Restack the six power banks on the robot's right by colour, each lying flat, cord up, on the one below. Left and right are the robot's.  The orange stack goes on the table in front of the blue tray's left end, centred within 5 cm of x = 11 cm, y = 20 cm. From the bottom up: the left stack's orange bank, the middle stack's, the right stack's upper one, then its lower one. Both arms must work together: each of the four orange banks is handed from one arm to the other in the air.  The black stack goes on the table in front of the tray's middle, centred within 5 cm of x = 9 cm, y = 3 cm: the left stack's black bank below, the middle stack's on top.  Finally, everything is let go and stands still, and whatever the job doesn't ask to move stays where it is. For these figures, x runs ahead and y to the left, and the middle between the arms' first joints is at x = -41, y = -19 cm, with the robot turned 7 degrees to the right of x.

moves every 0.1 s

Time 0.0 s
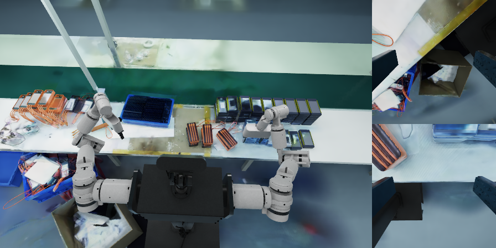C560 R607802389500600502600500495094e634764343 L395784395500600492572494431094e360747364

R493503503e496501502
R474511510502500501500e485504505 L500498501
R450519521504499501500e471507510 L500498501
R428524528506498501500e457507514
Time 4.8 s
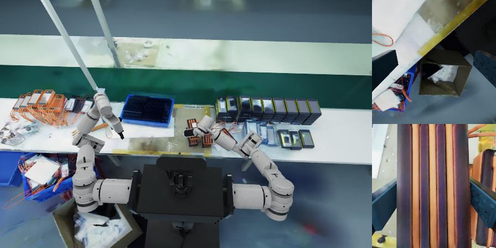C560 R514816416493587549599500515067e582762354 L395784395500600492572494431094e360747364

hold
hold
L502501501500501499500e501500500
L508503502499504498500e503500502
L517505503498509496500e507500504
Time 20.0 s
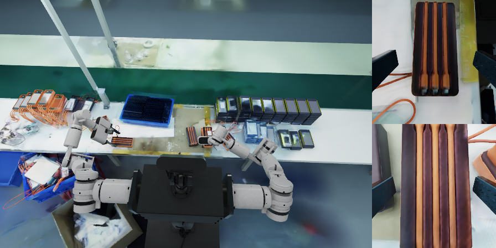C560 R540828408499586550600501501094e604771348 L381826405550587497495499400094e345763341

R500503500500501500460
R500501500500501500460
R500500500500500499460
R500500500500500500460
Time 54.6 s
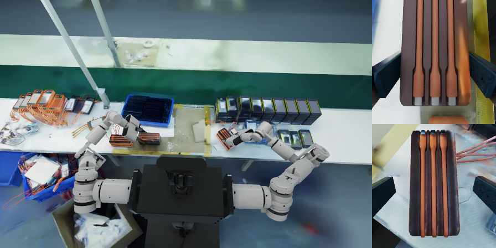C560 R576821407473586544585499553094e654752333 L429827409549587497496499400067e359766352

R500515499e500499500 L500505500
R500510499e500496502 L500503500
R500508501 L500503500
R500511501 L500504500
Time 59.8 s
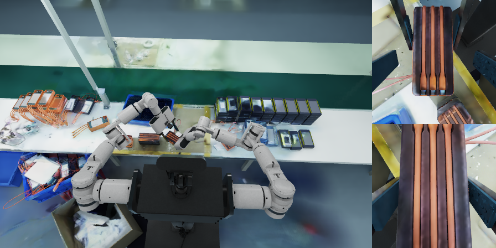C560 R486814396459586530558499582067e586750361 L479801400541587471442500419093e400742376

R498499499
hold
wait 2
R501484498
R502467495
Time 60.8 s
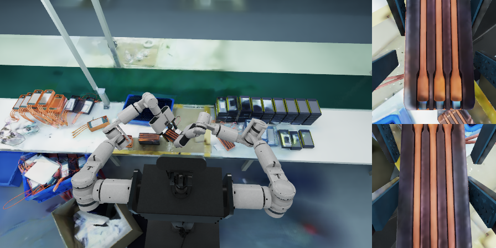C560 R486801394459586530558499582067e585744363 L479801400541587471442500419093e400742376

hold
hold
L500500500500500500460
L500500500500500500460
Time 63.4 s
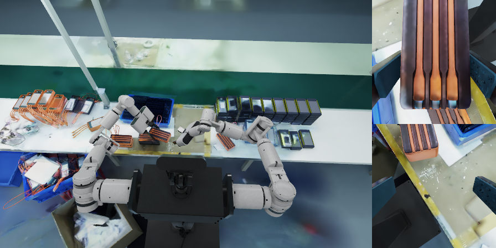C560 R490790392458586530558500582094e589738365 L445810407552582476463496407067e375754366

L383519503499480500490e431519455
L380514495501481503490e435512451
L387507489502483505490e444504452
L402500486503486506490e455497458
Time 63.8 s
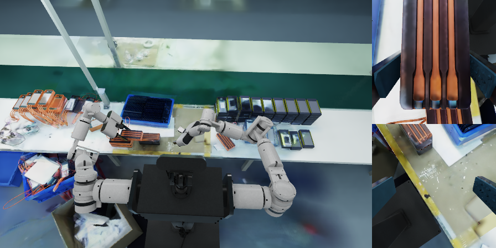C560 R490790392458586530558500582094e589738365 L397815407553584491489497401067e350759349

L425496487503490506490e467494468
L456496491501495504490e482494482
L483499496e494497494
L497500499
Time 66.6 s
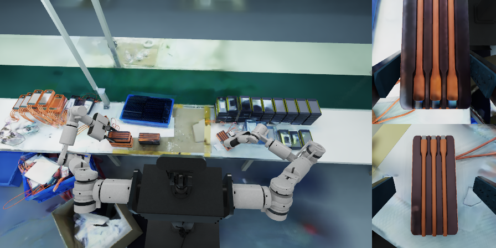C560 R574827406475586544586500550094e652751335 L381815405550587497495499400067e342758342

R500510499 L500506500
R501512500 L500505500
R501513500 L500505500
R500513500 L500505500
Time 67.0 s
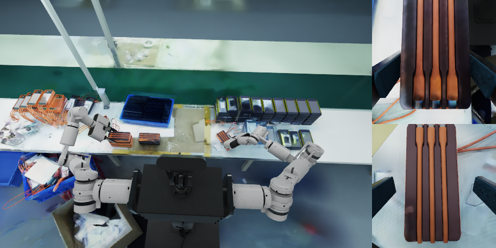C560 R574833406475586544587500550094e651753334 L381817405550587497495499400067e342759341

R499513500e498500501 L500505500
R499511500e499499502 L500504500
R500507501 L500503500
R500504500501500500460 L500502500500499500527
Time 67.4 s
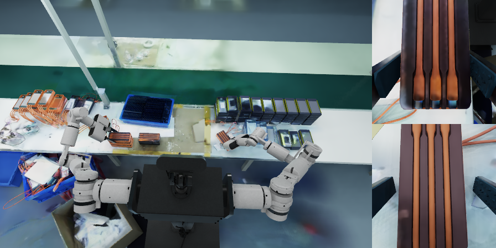C560 R574837406475586544587500550094e651754334 L381818405550587497495499400067e342760341

R500501500500500500460 L500500500500499500527
R500500500500500500460 L500500500500500501522
R500500500500500500460 L500500500500500501509
R500500500500500500460
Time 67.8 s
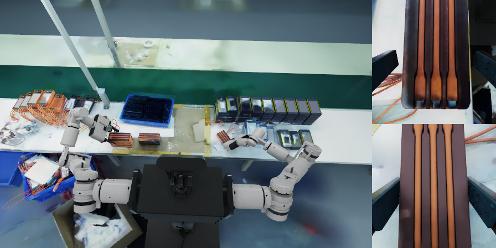C560 R574837406475586544587500550067e651754334 L381818405550587497496499400093e342760341

R500500500500500500460
R501500500500500500460
R500487497 L500490500
R500474494 L500480500
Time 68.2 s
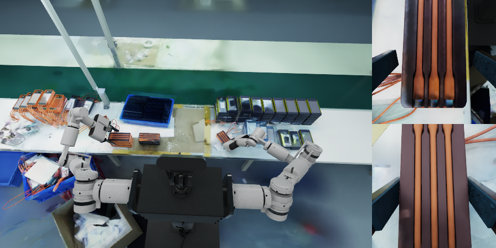C560 R573834404475586543586500550067e652753334 L381816405549587497496498400093e342759341

R500469488 L500473500
R501469481 L500470500
R501482488 L499483501
R501495498e502492502 L500496501
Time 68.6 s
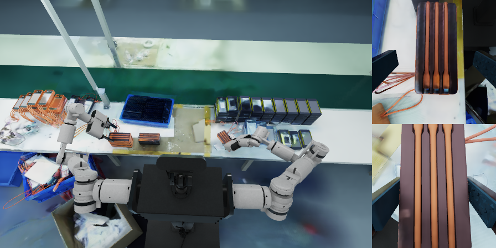C560 R573825399475586543586500550067e655748334 L381807405549587497496499400093e341755343

Re500495503
hold
hold
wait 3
L507501502500501499500e502501503
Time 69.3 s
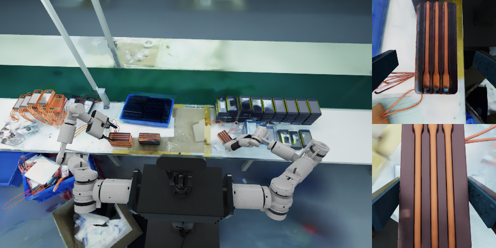C560 R574825399475586544587500550067e655747334 L382807405549587497496499400093e342756344

L529503506499504496500e510502512
L557504511498508494500e522502524
L582502514498512493500e533500535
L600499512498515494500e542495542
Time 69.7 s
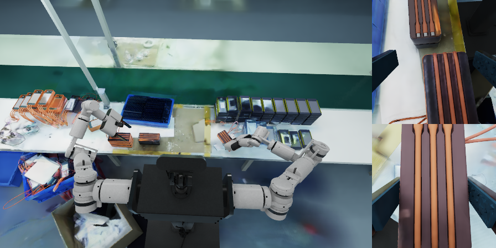C560 R574825399475586544586500550067e655747334 L409809408555582487482496402093e352755354

L609495507498517495500e551489546
L612490501500518497500e558482546
L608487495502518500500e561476542
L596486490503518503500e562470536
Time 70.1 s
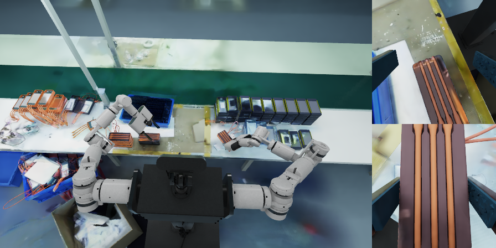C560 R574825399475586544586500550067e655747334 L454806406551581473457497410093e376748370

L581487488504516505500e559467529
L565489488505513505500e551470520
L546492491505509505500e538476512
L525496495503505503500e523485506
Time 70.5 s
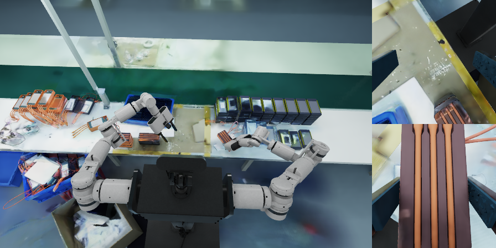C560 R574825399475586544586500550067e655747334 L477802400542586470443499418093e395737377

L509498498e508494502
L502499499
hold
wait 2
R496500501e497501503
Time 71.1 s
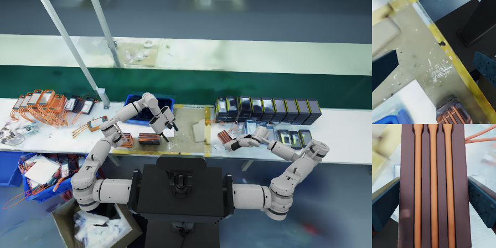C560 R574825399475586544587500550067e654747335 L479802400540586470442499419093e397736378

R485501505500498500490e489505509
R468501509500496501490e478509518
R452500511500494501490e466511525
R439498511500492501490e456512529
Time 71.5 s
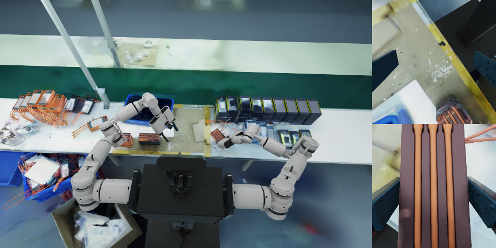C560 R559825404472586542583501555067e644750343 L479802400540586470442499419093e397736378

R427495509500490501490e447511531
R419493504500489501490e439509530
R414490498500489501490e434506526
R413487491500488500490e431502522
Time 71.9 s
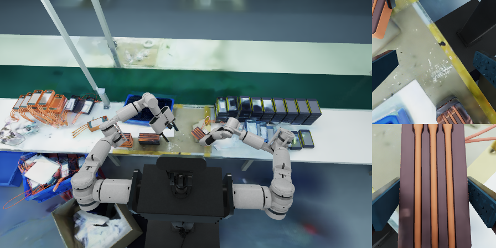C560 R525822406465586536574501568067e619754355 L479802400540586470442499419093e397736378

R416485485501488500490e432498516
R422484480501489500490e436495510
R432485478500490500490e442494505
R444487478500491499490e452493502
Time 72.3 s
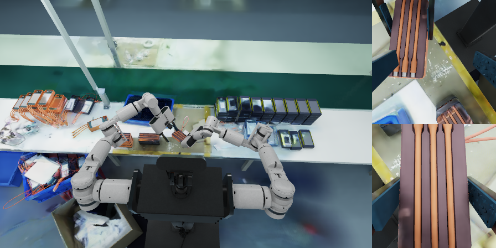C560 R495816400460586531562501578067e594752360 L479802400540586470442499419093e397736378

R459490482500493499490e463494500
R476493488500496500490e479496499
R491497495e492498500
hold
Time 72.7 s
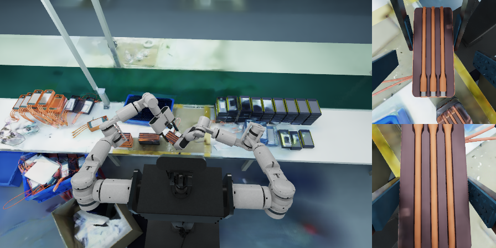C560 R485814396459586529558500581067e586750361 L479802400540586470442499419093e397736378

hold
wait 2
R501484497
R503469495
R502470496
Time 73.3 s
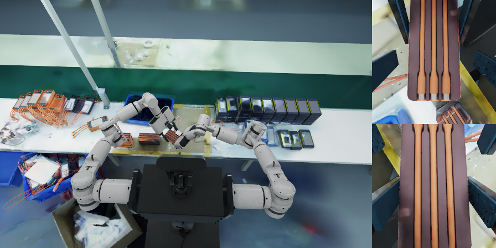C560 R486806395459586529558500581067e586747362 L479802400540586470442499419093e397736378

R502477497
R501488498
R500497500
hold
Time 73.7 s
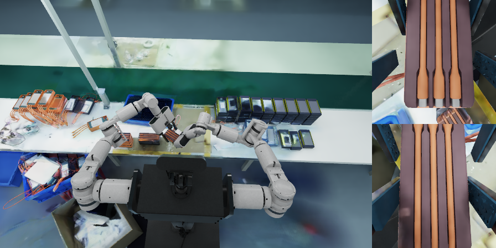C560 R486802394459586529558500581067e586744363 L479802400540586470442499419093e397736378

hold
L500500500500500500460
L500501500500500500460
L500501500500500500460
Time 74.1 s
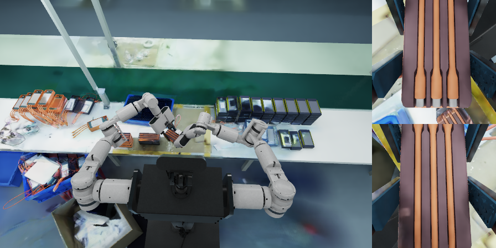C560 R486802394459586529558500581067e586744363 L479802400540587470442499419068e397736378

L500500500500500500460e504507498
L500500500500500500460e504507498
L500500501500500500460
L500500500500500500460
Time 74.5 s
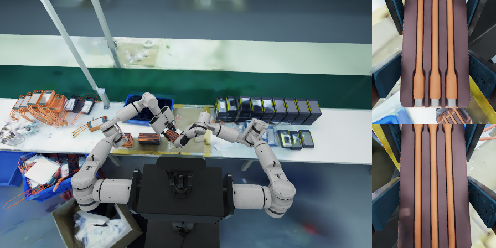C560 R486802395459586530558500581067e586744363 L479802400540586470442499418067e398737378

R500499500501500499527
R500499499501499499527
R504490496500499500523
R509481495500500500509
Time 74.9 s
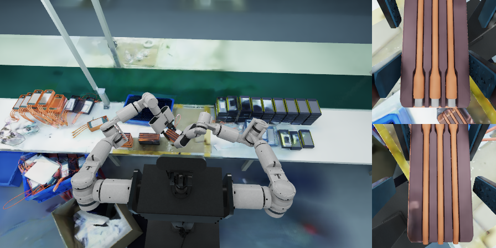C560 R487799393459586529557500582094e587743364 L479802400540587471442499418067e398737378

R510478495
R510477494
R506487497
R502497500
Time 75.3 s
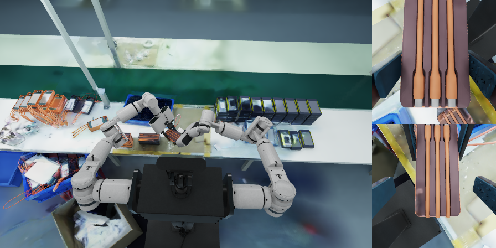C560 R490791391459586530557499582094e589739365 L479802400540587471442499418067e398738377

hold
hold
L497500501e499501500
L491499503499499499490e494505498
L483498506499497498490e487510496
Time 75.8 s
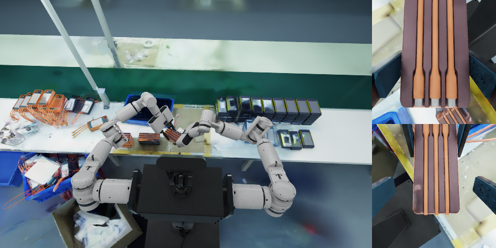C560 R490792391459586530557499582094e589739365 L477801401542586471443499418067e396739377

L473498509499495497490e480515493
L462498511498494496490e475519491
L453499513498493496490e472521488
L444501513499491497490e469523484
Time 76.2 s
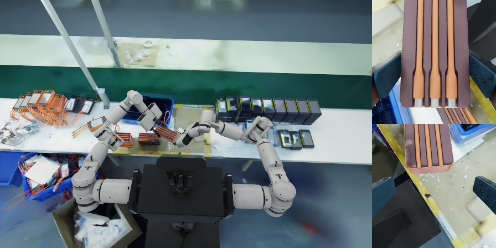C560 R490792391459586530557499582094e589739365 L463800406548583472450500414067e387746374

L434502512499489498490e467524480
L426504510499488499490e466523478
L420506506500487500490e466522475
L417507501500486501490e467521473
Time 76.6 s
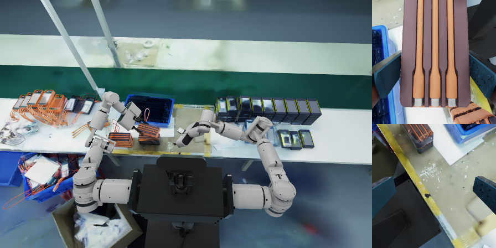C560 R490792391459586530557499582094e589739365 L428802412554582482468500405067e371756364

L417507495500485503490e470518472
L420506490500486504490e473516473
L426505487500487504490e477512475
L435503485500489504490e480509478
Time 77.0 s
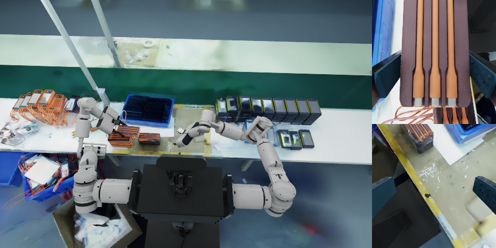C560 R490792391459586530557499582094e589739365 L396804409552585493487499401067e360762354

L447502485500491503490e484507481
L461501487500493502490e489505486
L478501492500496502490e494503492
L492501497e497501497
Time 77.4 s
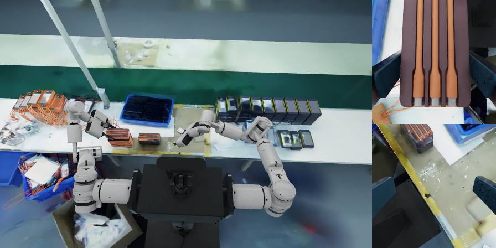C560 R490792391459586530557499582094e589739365 L382805405550587497495499400067e355764349

hold
hold
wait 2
L500505500
L499510500
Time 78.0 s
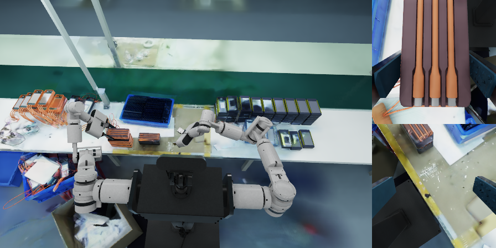C560 R490792391459586530557499582094e589739365 L381806405550587497495500400067e355765348

L499509500
L500509500
L500507500
L500505500
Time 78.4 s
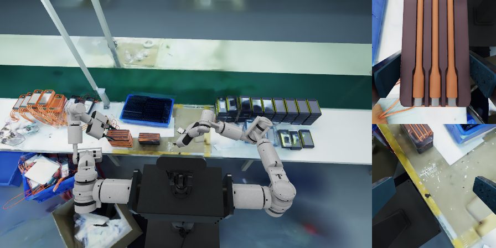C560 R490792391459586530557499582094e589739365 L381809405550587497496500400067e355766347

L500504500
L500503500
L500501500500499500527
L500501500500499500527
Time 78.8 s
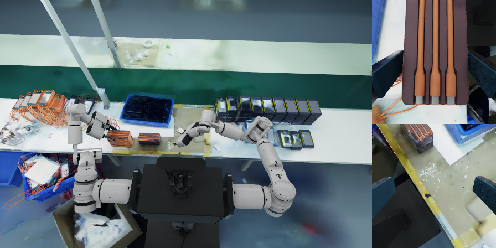C560 R490792391459586530557499582094e589739365 L381810405550587498496499400078e355766347

L500501500500500500523
L500500500500500500509
hold
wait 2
L494484500
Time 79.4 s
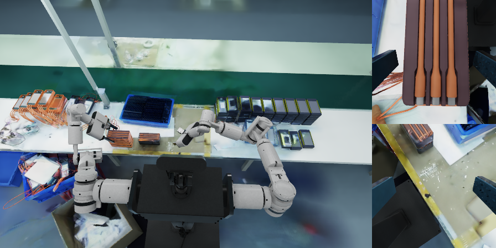C560 R490792391459586530557499582094e589739365 L381809405550587497496499400093e355765347

L488469500
L485459501
L484455500
L491473500
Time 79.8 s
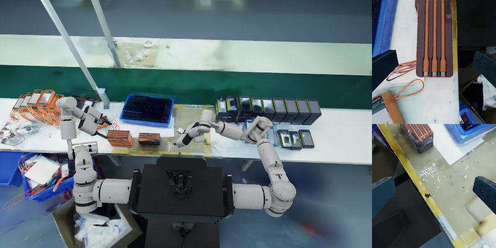C560 R490792391459586530557499582094e589739365 L375794405550587498496500400093e351758351

L498493501e493492499
Le495497498
hold
hold
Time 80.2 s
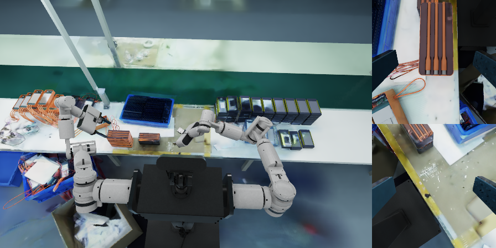C560 R490792391459586530557499582094e589739365 L375792405550587498496500400093e350756351

hold
hold
hold
hold
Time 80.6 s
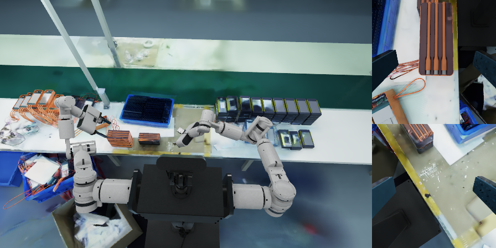C560 R490792391459586530557499582094e589739365 L375792405550587498496500400093e350756351

hold
hold
hold
hold
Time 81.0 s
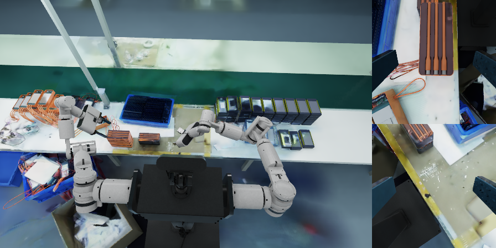C560 R490792391459586530557499582094e589739365 L375792405550587498496500400093e350756351

hold
hold
hold
hold
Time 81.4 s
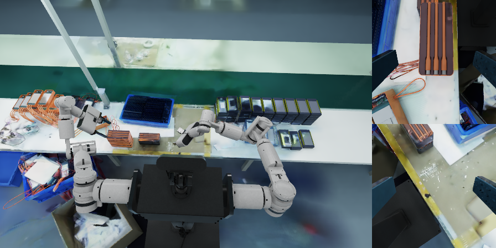C560 R490792391459586530557499582094e589739365 L375792405550587498496500400093e350756351

done
